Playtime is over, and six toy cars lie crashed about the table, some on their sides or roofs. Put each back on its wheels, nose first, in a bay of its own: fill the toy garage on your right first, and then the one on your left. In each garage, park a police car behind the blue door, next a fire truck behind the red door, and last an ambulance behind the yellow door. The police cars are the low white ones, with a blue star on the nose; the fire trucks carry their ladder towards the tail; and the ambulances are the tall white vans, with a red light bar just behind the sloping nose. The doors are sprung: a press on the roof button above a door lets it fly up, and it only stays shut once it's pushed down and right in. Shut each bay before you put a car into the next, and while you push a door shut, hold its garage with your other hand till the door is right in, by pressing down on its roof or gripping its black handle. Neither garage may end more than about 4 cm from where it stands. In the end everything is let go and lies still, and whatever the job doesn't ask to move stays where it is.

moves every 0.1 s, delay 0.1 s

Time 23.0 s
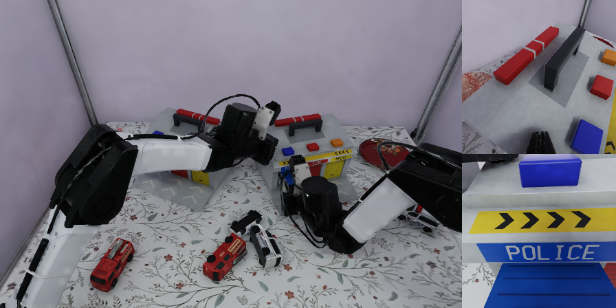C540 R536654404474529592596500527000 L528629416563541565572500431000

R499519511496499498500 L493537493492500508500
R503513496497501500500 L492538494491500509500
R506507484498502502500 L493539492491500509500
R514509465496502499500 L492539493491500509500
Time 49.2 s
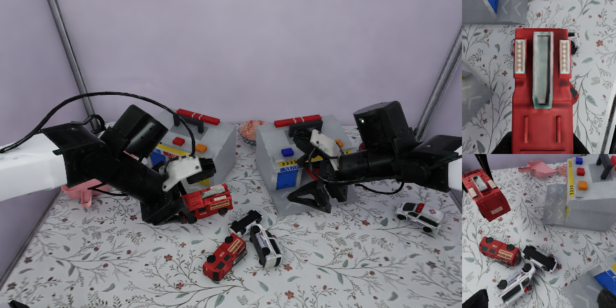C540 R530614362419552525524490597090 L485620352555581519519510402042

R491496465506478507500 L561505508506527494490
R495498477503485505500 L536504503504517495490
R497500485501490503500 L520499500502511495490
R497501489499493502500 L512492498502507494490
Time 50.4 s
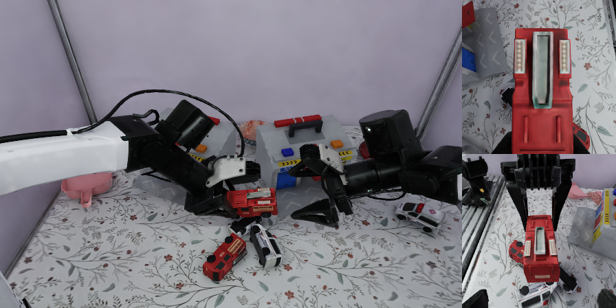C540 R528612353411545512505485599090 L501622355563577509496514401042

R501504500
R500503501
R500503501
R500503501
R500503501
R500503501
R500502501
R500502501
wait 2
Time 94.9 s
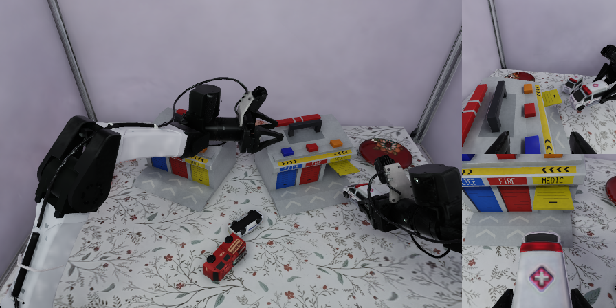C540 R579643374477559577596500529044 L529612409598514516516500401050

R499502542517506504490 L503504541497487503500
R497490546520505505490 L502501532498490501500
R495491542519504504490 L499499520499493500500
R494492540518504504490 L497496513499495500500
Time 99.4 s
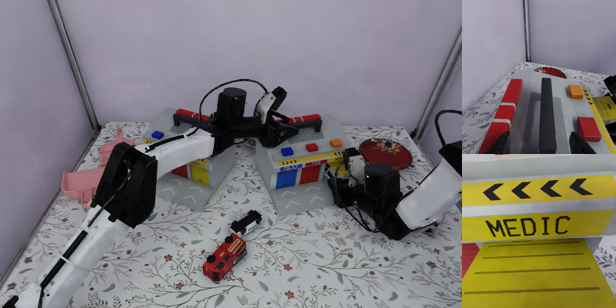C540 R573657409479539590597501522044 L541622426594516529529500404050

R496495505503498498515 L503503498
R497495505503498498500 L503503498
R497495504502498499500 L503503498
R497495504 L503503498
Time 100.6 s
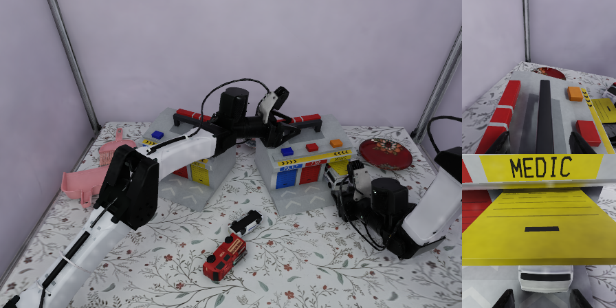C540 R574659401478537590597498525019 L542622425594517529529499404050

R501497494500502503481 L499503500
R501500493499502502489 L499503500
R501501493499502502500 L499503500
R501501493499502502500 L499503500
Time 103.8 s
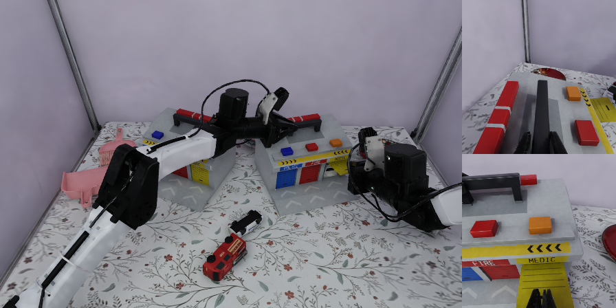C540 R574634400480537591598501522000 L542622425594516529529500404014

R501504506498499498500 L500502501
R500504505498499498500 L500503500
R500505503498498498500 L500503501
R499505500498498498500 L500502501
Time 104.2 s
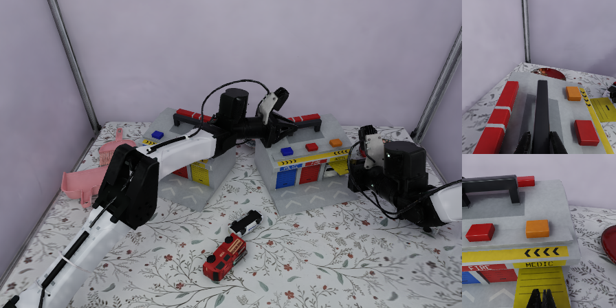C540 R575635402480538590598501522000 L542622425594516529529500404014

R499503499 L500503501
L500503500
L500502500
L500503501
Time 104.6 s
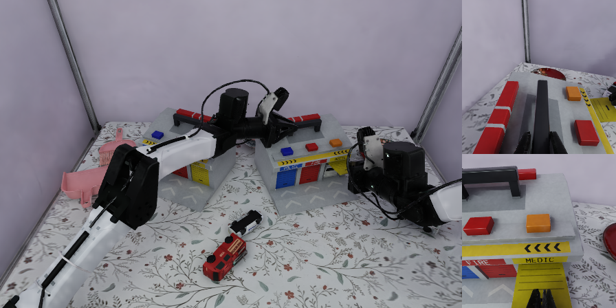C540 R575636402479539589597500523000 L542622425594516529529500404014

L500503501
R500503504504500501500 L500534493490501507490
R500507507508499502500 L500566485482502513490
R499519507508499502500 L501588476476504517490
R500526505508499502500 L501607467471506521490
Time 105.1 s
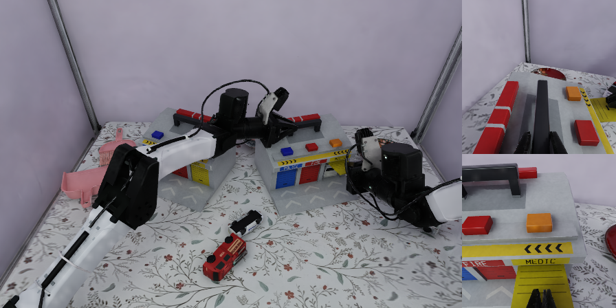C540 R574639404478537590597499524000 L542622425594516529529500404014

R499524507509499503500 L501621461468508523490
R497519511511499504500 L501634455465510525490
R497524515510499503500 L505631447464513524490
R496530517508500502500 L509628440464517523490
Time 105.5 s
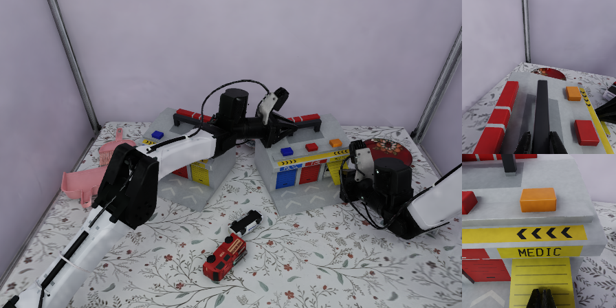C540 R573649407477532592597499525000 L542622425594516529529500404014

R495526520506500502500 L510628437464518523490
R494519522506500502500 L512627435464519523490
R494504521506500502500 L512627435464518523490
R494497520506500502500 L511627435464518523490
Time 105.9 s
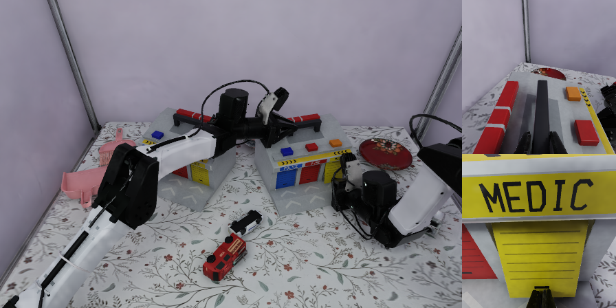C540 R571660413477530593597499525000 L542622425594516529529500404014

R496499513504500502500 L511627435464518523490
R499500506 L511626436464518523490
R500501502 L512624435464518522490
R500501502 L512625435464519522490
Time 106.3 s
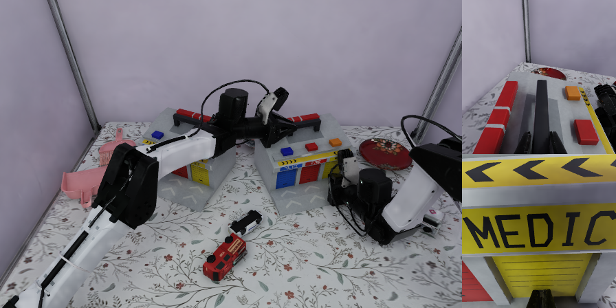C540 R570659416477527593597499525000 L542622425594516529529500404014

R500501502 L512627435464518523490
R500501502 L512625435464518523490
L512627435464518523490
L512627435464519523490
R503499482499500500500 L512593454474513516490
R505497463498499500500 L512560472484508510490
R497505445491492496540 L508533484491505505490
R487512435484486493540 L503506496497501501490
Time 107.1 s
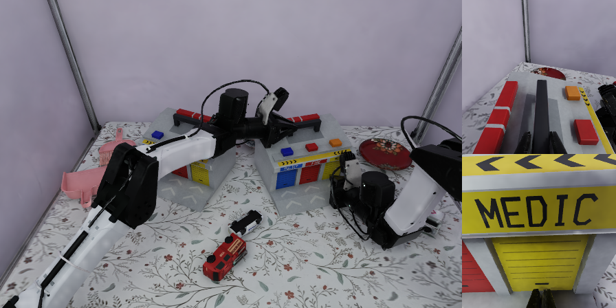C540 R573660409476529593597499525010 L542622425594516529529500404014

R461502448485478493540 L501493501500500499537
R444493459486472493535 L499482505503499497537
R438487462487470493531 L498487503502500498532
R440487460486469492516 L497492502502501498500
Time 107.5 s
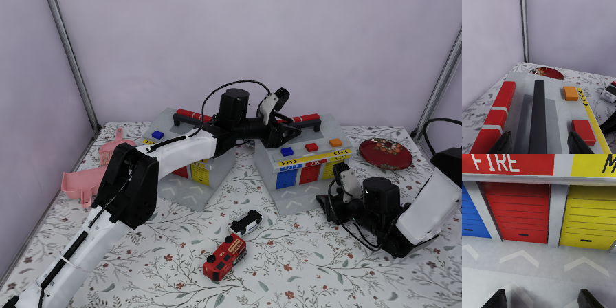C540 R562659398462541583590498543065 L542622424595517528528500404049

R444489455485469489500 L486479495503502499500
R448492449484468487500 L474466490505502500500
R454493444484467484500 L459452495509499500460
R458492440485467483500 L448437504514497499460
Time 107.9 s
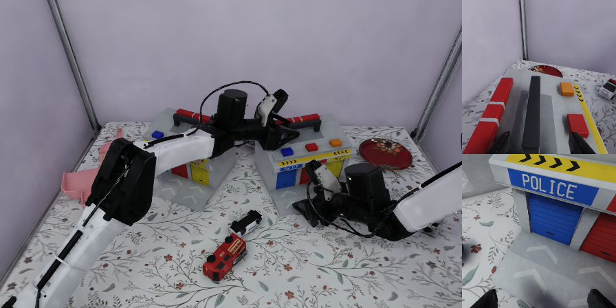C540 R542653386442555561571496571073 L538623421594521527528498404036

R463487439487466480500 L436425524523490498464
R467483438489465479500 L428415537531485498489
R472481441491464477500 L422412540534481500500
R477482444493463475500 L418415540534479502500
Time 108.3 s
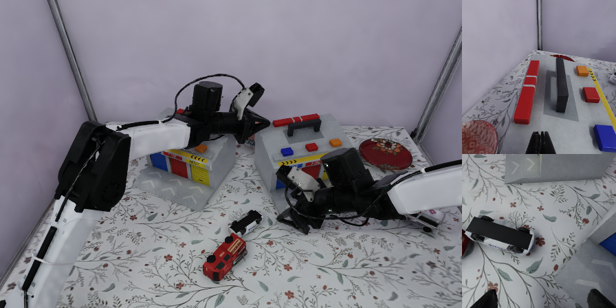C540 R529646374437569536543492590073 L518617429588524541540508409000

R484482452497464473500 L414429532526478505500
R489484459499465471500 L411441526520477507500
R494494467501466469500 L407453515511477508500
R499504473502466467500 L406461507505476509500
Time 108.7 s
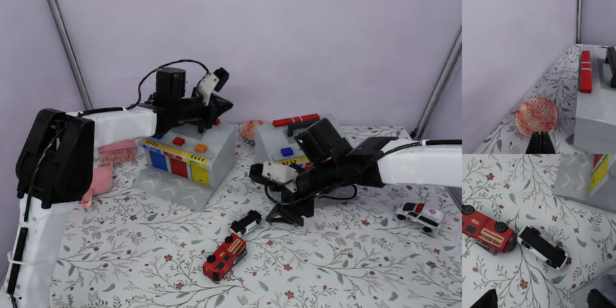C540 R518633366442579520509482598073 L492612437574528561557521421000

R504511480504467466500 L407473495496475508500
R506511486505466466500 L409482485490475506500
R508514493506466466500 L416494472483475505500
R509516497507466467500 L421503463479475503500
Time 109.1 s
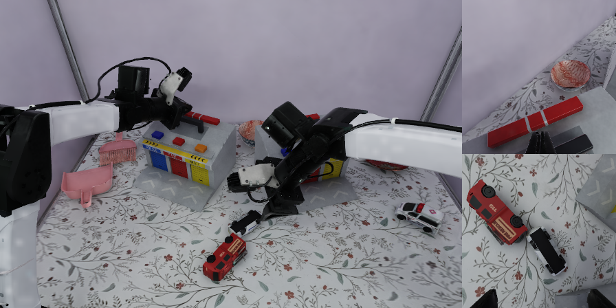C540 R513632367459590513473475593074 L464615432554545571573516434000

R511523501506468468500 L431506455477476502500
R512527505506470469500 L438508450477477500500
R509527506504476475500 L453498460483481499500
R506525505502481481500 L464489471490485498500
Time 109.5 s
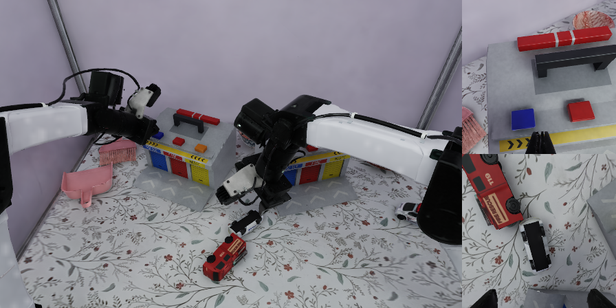C540 R510637373476596513443475579074 L445624416536568564586502449000

R508518498499488486500 L479480487498491498500
R509510493498493490500 L489478497503495498500
R510505489498496492500 L494476503506497498500
R509503489498498493500 L496474506508498498500
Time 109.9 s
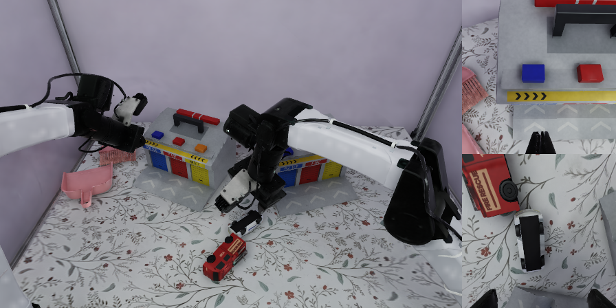C540 R510641375482598513435479573074 L441626412532573560590497456000

R508503489498499494500 L496473507509499499500
R507503490497499495500 L496471508509499499500
R505504491497499496500 L497472508509499499500
R504503493498499497500 L498478508508500499500
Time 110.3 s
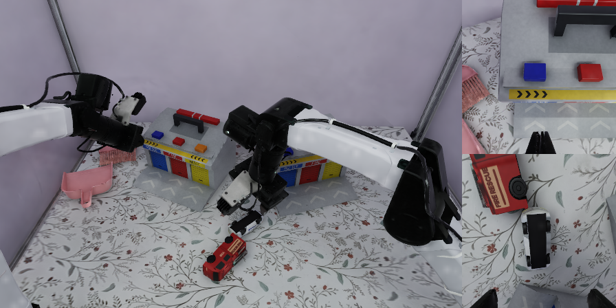C540 R512641373485598511433482572074 L440623411532572562590498457000

R503502497 L500484508506500499500
R501502499 L501490508504500499500
L501494506
L502495505
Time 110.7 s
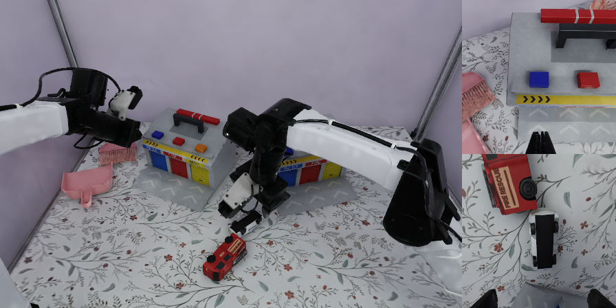C540 R512641372487599511432483572074 L440620412532569565590499457000

L501496504
L501499503
hold
L501503500
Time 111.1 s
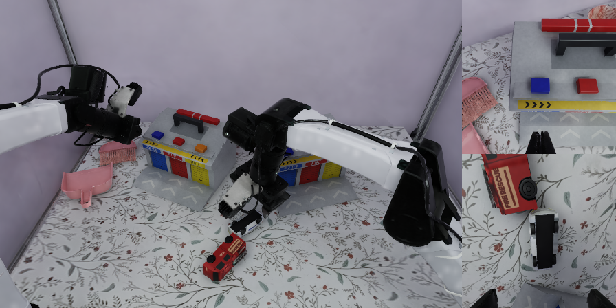C540 R512641372487599511432483572074 L440618413532567567590500457000

L501504499
L501504499
L501504499
L501504499
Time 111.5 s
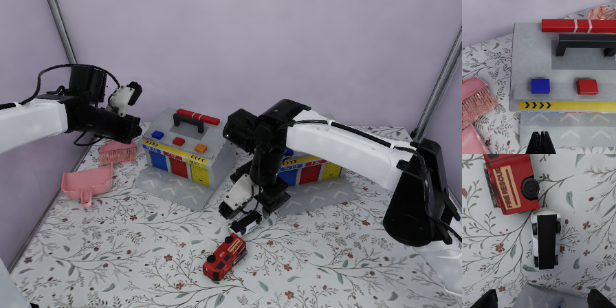C540 R513641372487599510432484572074 L440618413532567567590500457000

R499499501 L501504499
R499499501 L500504499
L501504499
L500503499
L500502499
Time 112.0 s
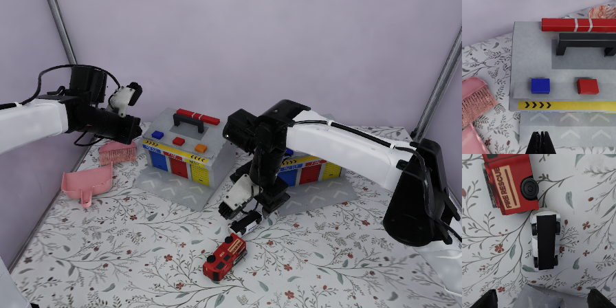C540 R512642372487599510432484572074 L440619413532568566590500457000

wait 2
R494512503501501502500 L511508514493500503500
R488525507502501503500 L522516529487500506500
R486535506502501502500 L530516547489501506500
R485535506502500502500 L533519548492501506500
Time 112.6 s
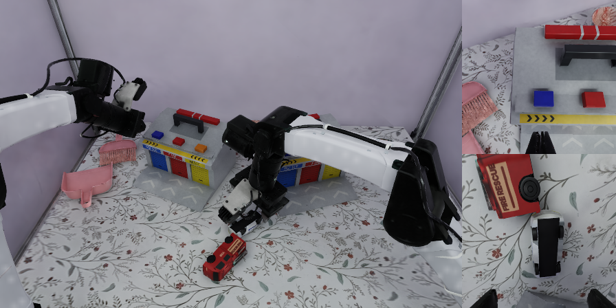C540 R512646372487599510432484572074 L443619422531570564590499457000

R486534505 L519533520491500506500
R490535504 L504543498489499506500
R493532505 L491561468480498508500
R493527506 L486575452472498510500
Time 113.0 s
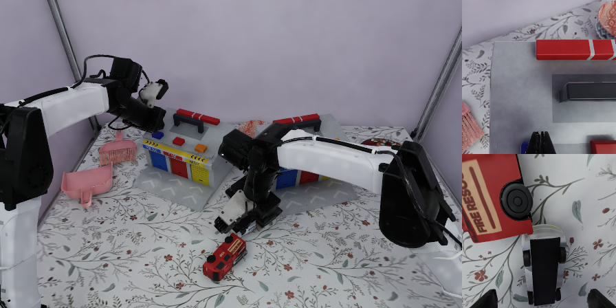C540 R509656373486599511432483571074 L449629431529577557590499456000

R495521504500501500500 L485582449469498511500
R499519501499501499500 L484594442464498512500
R501514499 L484591443465498512500
R501511499 L484589443465498512500
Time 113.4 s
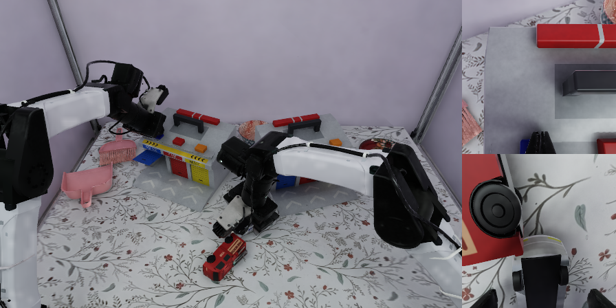C540 R508661374486598511432483571074 L449630431529577557590499456000

R500508500 L492549465480500506500
R500508500 L500508487494501501500
R500507500 L502480497502501499500
R500507500 L504453507508501497500
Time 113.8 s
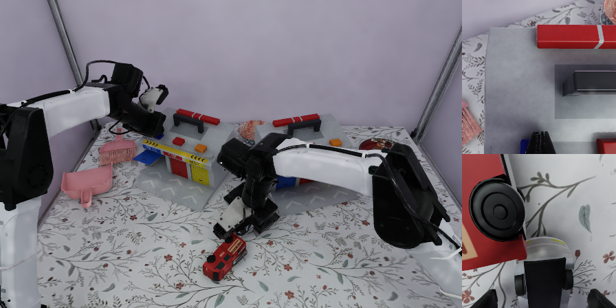C540 R508661374486598511432483571074 L449628431530576558590499456000

R500507500 L493455489510502496500
R500504500 L484453474514502495500
L472474449510500496500
R499497501 L465485438507497498500
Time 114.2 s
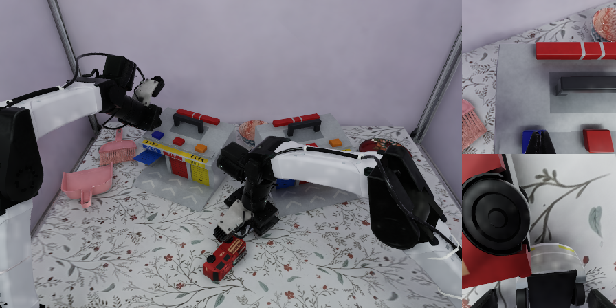C540 R509664373488599510432485571074 L446622424532572561590498456000

R499497501 L477487459507498499500
R499497501 L491490481506500500500
R499497501 L501493498505502500500
R499497501 L502499499503502500500
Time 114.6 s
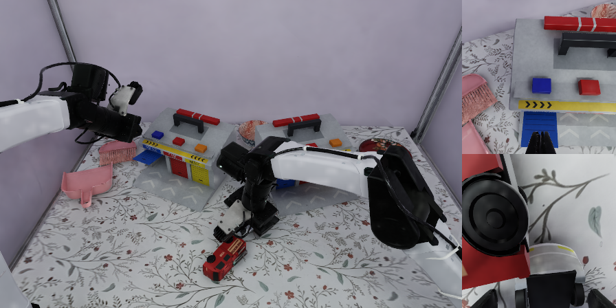C540 R509664373488599510432484571074 L440618414531569566591499459000

R499497501 L501501497
R499497501 L501502497
R499497501 L501502496
R499497501 L500499497
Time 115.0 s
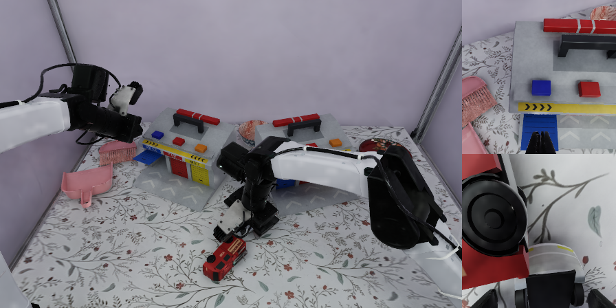C540 R509664373488599510432484572074 L440619414531569566591499458000

R499497501 L500497498
R499497501 L500495499
R499498500 L500494499
R500498500 L500495499
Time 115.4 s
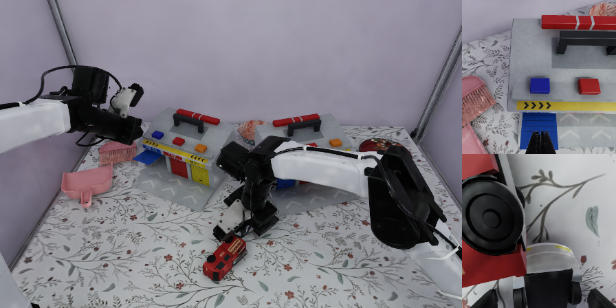C540 R508663374487599510432484572074 L440619414532568566590499457000

L500498499
hold
L500502500
L500502500
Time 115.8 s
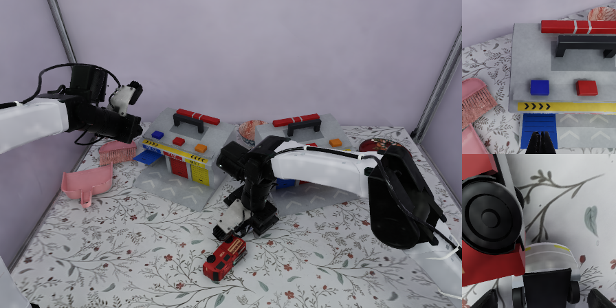C540 R508663374487599510432484572074 L440618414532568566590500457000

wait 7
R500499500500500500460
R500499500500500500460
R500499500500500500460
R500500500500500500462
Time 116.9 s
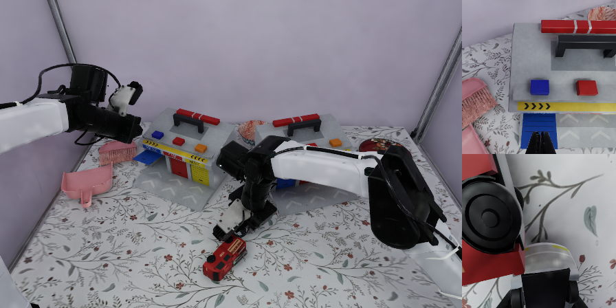C540 R508663374487599510432484572039 L440618414532568566590500457000

R500500500500500500462
R500500500500500500463
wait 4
R505479497499501499490 L500494494492497488540
R509458494498501498490 L500486487485495475540
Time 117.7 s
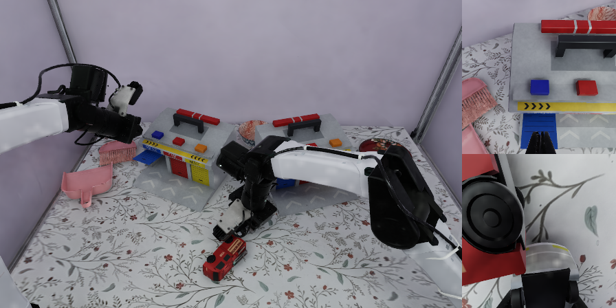C540 R509663373488599510432484572038 L440618413533568566590498457009

R490444499501503506490 L495480483479492466540
R470438505504504515490 L491473482477489462540
R444445511509506526490 L493478479474489463540
R423453513512505534490 L497486474471490464525
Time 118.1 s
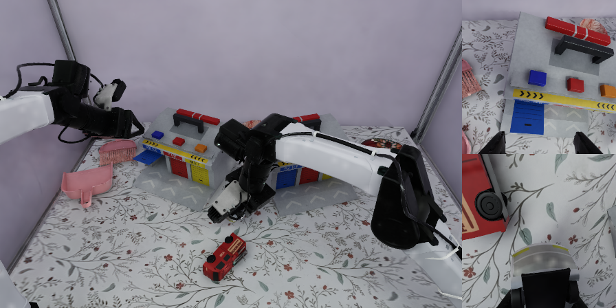C540 R502643377476596517437471572038 L435614410546568557589464471078

R412471513514507537490 L502491469468491465506
R404475516516509541490 L504494467466491467500
R403470522519514546490 L507497464463491469500
R407467527520519549490 L509498463462492470500
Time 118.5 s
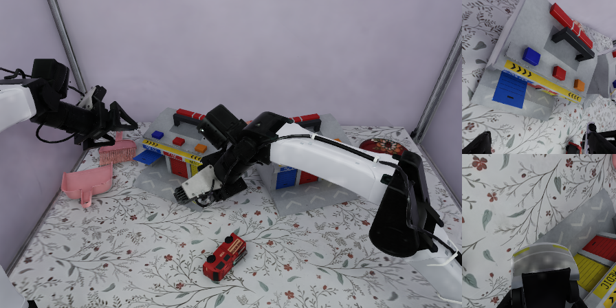C540 R478635378449580532456444570038 L434613402561566544575434494083

R421466532520525552490 L512501460459492472500
R432463536519529554490 L513503457458492473500
R455478535515532551490 L515503458458493476500
R472490536512533548490 L515501460460493478500
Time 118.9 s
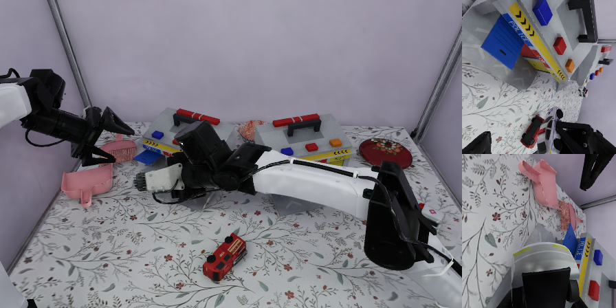C540 R457627384431546556499423563038 L436615392573563526558423526083

R489505530509529538490 L513499469468495483500
R499512526507524530490 L511496477476497487500
R503508518505516521490 L508493486485498491500
R503501512504510515490 L506493491491499493500
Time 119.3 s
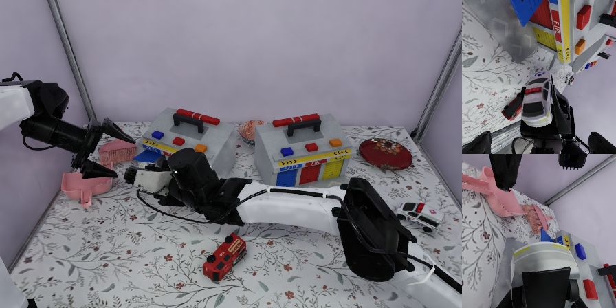C540 R454632390437526573532423555038 L439617385579560514548426547083

R501496507504506511490 L504492495495499494500
R500496505503504509490 L504492497496499495500
R500500503503503507490 L503492497496499496500
R500502502502502506490 L503493497497500496500
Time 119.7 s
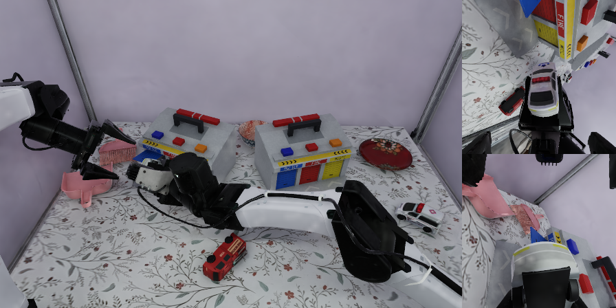C540 R455630392439522576538424552038 L439617385580559513547426549083

R499503502502501505490 L502493498497500496500
R499505501501501503490 L502495499499500497500
R499503500
hold
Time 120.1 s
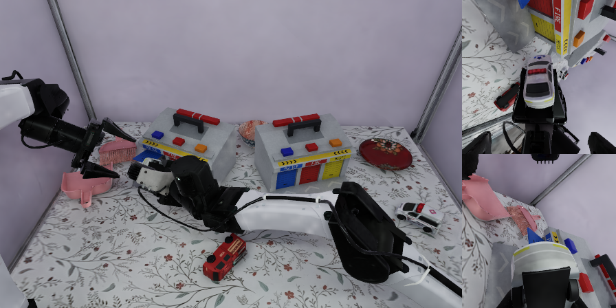C540 R455632392440519577542425551038 L440615384582557512544426550083

R499496499
R499495499
R500496500
R500497500
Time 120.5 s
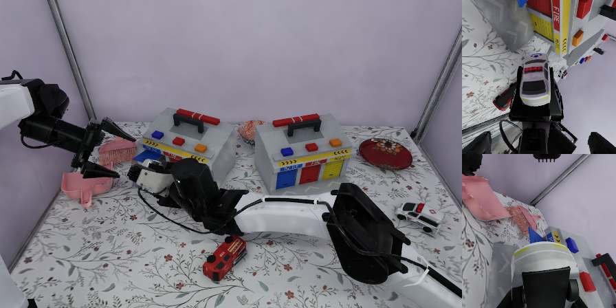C540 R455632392440518578542425550038 L440614384582556512544426551083

R500497500
R500497500
R500497500
R500497500
R500497500
R500497500
R500497500
R500497500
R500497500
R500497500
R500498500
R500498500 L509512507496496497500
R500497500 L519522514493492493500
R500497500 L527529512491492492500
R500497500 L531528510492494492500
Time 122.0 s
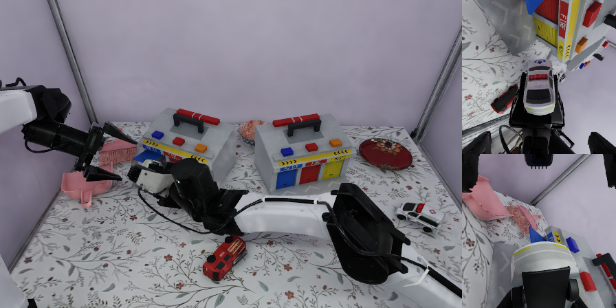C540 R455632392440519578542425551038 L442621385582555514538428558083

R500497500 L531519508496497495500
R500497500 L528513508499498497500
R500496500 L522507507499499497500
R500497500 L517503505
